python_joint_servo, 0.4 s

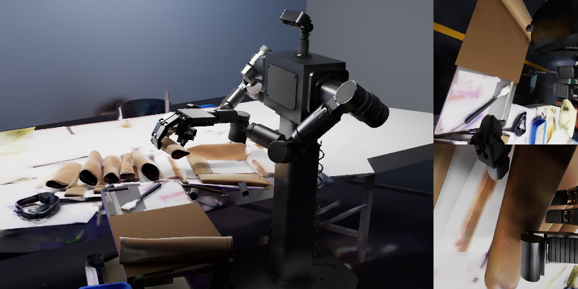R joints -134 43 -100 117 61 34 134, 414 -512 22, 23 0 -97, -93 29 -22, 75, tips -58 -52 144, -85 -142 146, -56 -154 142, -6 -90 64. L joints -125 -116 -35 61 -99 76 -87, 543 70 254, 34 -26 -90, 74 67 8, 106, tips -60 57 144, -84 174 130, -63 202 126, -11 105 32. Camera 946 1615 822, -32 -88 -34, -94 34 0
right.servo_j([-2.334, 0.748, -1.751, 2.046, 1.065, 0.588, 2.335])
right.gripper.move(0.075)
right.move_thumb(-0.058, -0.052, 0.144)
right.move_index(-0.085, -0.142, 0.146)
right.move_middle(-0.056, -0.154, 0.142)
right.move_ring(-0.006, -0.090, 0.064)
left.servo_j([-2.174, -2.023, -0.610, 1.061, -1.729, 1.331, -1.518])
left.gripper.move(0.106)
left.move_thumb(-0.060, 0.057, 0.144)
left.move_index(-0.084, 0.174, 0.130)
left.move_middle(-0.063, 0.202, 0.126)
left.move_ring(-0.011, 0.105, 0.032)

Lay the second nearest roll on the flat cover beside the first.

right.gripper.move(0.024)
right.move_thumb(-0.058, -0.052, 0.145)
left.servo_j([-2.242, -2.184, -0.444, 0.968, -1.666, 1.278, -1.501])
left.gripper.move(0.108)
left.move_thumb(-0.059, 0.058, 0.143)
